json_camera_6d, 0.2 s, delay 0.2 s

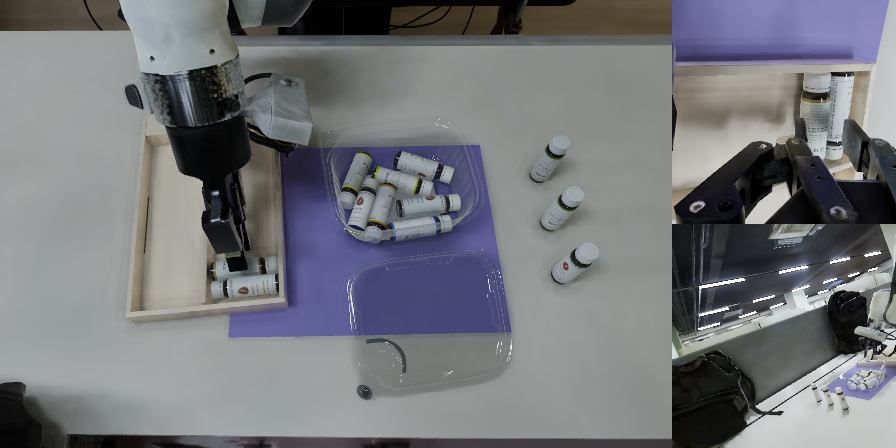R -112 32 554, 9 82 56, 10 55 -83, 28. Camera 553, -1 -44 -90
{"arm": {"position": [-0.112, 0.032, 0.554], "rotation": [0.991, -0.129, 0.028, 0.096, 0.554, -0.827], "gripper": 0.028}}

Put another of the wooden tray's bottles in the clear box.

{"arm": {"position": [-0.113, 0.042, 0.565], "rotation": [0.991, -0.125, 0.036, 0.100, 0.551, -0.828], "gripper": 0.029}}
